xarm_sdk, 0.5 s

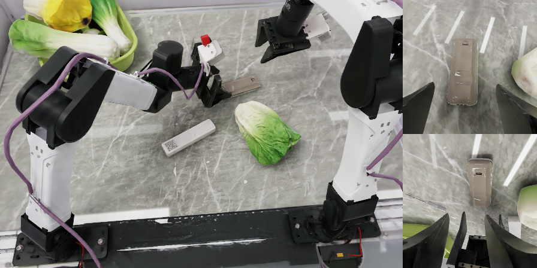R 426 -202 136, 18 3 -98, -97 -17 -18, 50. L 390 -89 68, 30 -92 -25, -95 -31 -1, 84. Camera -130 9 715, 48 -4 -87, -8 -100 0
right.set_servo_cartesian([426.0, -201.5, 136.2, -169.4, -0.4, -79.9])
right.set_gripper_position(489)
left.set_servo_cartesian([389.9, -88.8, 68.1, -178.2, -75.5, -73.5])
left.set_gripper_position(826)

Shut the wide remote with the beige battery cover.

right.set_servo_cartesian([425.4, -205.8, 141.5, -168.8, -0.1, -80.3])
right.set_gripper_position(495)
left.set_servo_cartesian([399.8, -94.3, 117.6, -134.9, -84.3, -116.1])
left.set_gripper_position(829)
